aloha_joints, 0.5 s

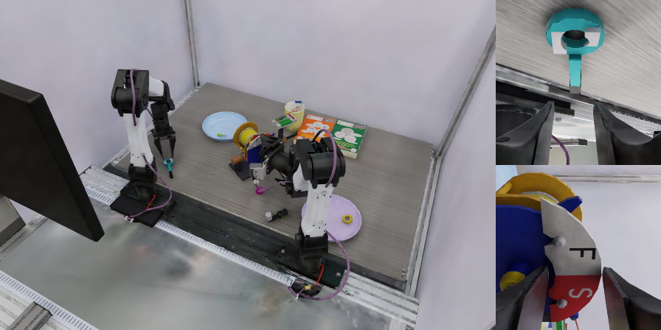R joints 34 95 22 73 -42 -91, 277 -9 178, 24 97 0, -3 0 100, 43. L joints 21 98 59 -69 6 -22, 177 341 61, -25 -21 -95, 69 -72 -2, 27. Camera -623 -412 1006, 65 33 -69, 45 -89 0
[0.372, 1.715, 1.028, -1.197, 0.102, -0.380, 0.32, 0.591, 1.651, 0.384, 1.271, -0.729, -1.591, 0.49]

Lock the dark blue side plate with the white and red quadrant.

[0.374, 1.768, 0.933, -1.044, 0.114, -0.365, 0.30, 0.542, 1.587, 0.340, 1.259, -0.777, -1.588, 0.47]
